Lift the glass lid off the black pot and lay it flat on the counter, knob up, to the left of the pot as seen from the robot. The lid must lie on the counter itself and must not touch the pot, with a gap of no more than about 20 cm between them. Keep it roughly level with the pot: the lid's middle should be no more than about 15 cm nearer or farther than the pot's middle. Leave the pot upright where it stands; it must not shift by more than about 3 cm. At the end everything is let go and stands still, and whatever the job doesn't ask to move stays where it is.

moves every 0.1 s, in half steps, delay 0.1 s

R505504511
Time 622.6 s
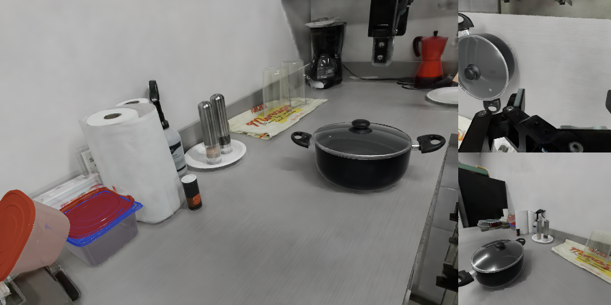C526 R549522355510597524443525422088e658437311

R507508523498500502500
R519520555495500503500
R527532586491500505500
R541550629489498505500
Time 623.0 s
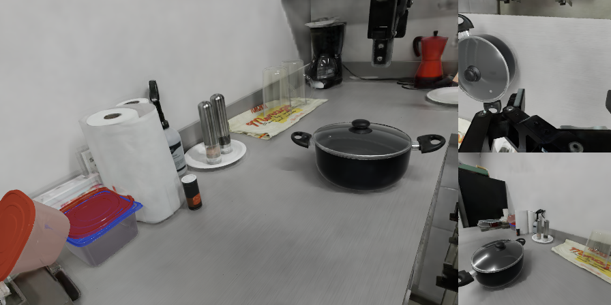C526 R550523358510597522442523422088e658437312

R551562656489498507500
R559576676489496507500
R560584682487496506500
R558592682485496506500
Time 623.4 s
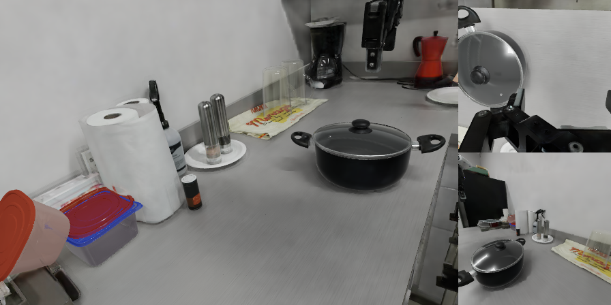C526 R558532379506599515441516421088e656436315

R554598681485496506500
R552604679485496504500
R550608678487496504500
R545612676488496502500
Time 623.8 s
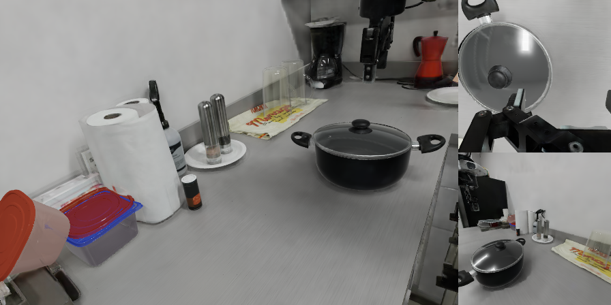C526 R567545405502600507440506420088e647433326

R541616675490496503500
R528612649492496501500
R519610626492496501500
R502590585494498501500
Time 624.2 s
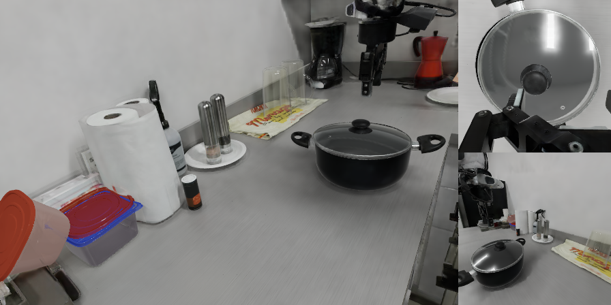C526 R576561427501600502441502420088e635433343

R494570558
R487540535
R487516522
R490502517
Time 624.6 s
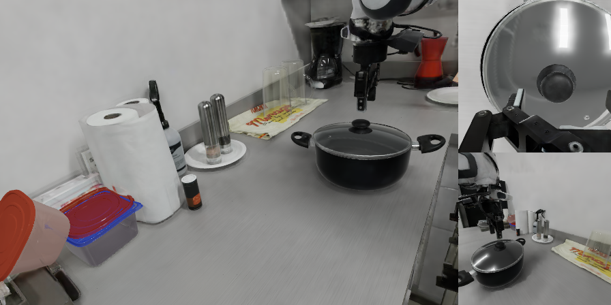C526 R577572434502600499441500419088e627436354

R492496515
R492496511
R493498509
R495498509
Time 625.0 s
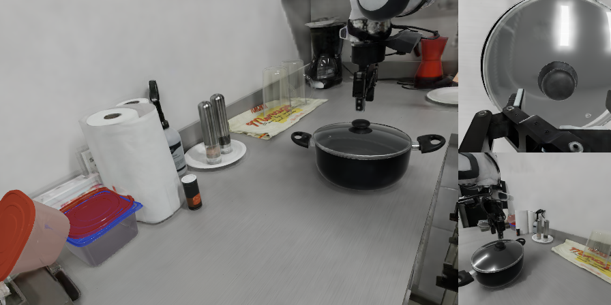C526 R577572435501600499441500419088e626436355

R497500508
R499502506
R501504504
hold
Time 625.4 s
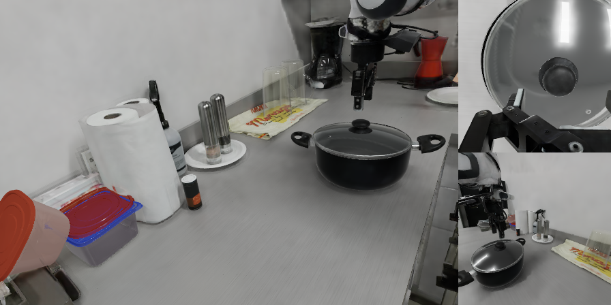C526 R576571436500600500441500419088e626436355

hold
hold
hold
hold
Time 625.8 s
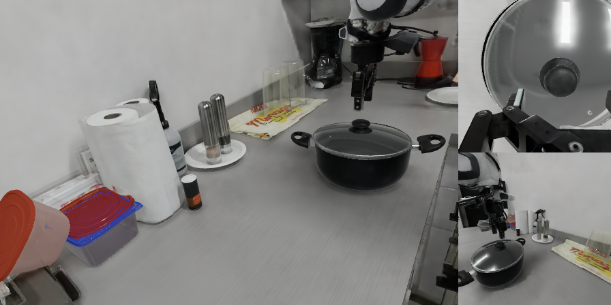C526 R576572436500600500441500419088e626436356

hold
R498508498
R496520499500500502500
R496538497497500506500
R494554497495500507500
R497558495493498507500
R499556496493498505500
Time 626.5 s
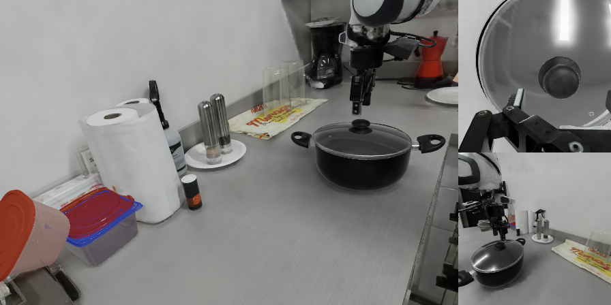C526 R575576436497600498441497419088e624437358

R499542496495498503500
R496528497
R494514499
R492506499
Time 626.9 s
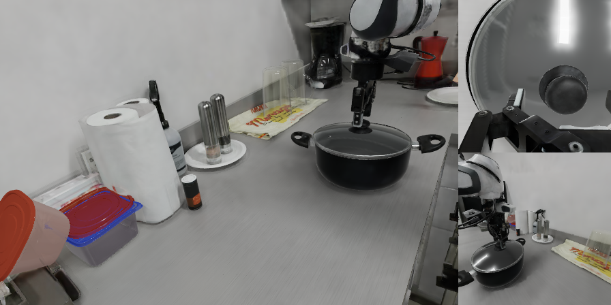C526 R576583436495600496442494419088e621439362

R494502499
R494500497
R496500497500500502460
R496500497500500502460
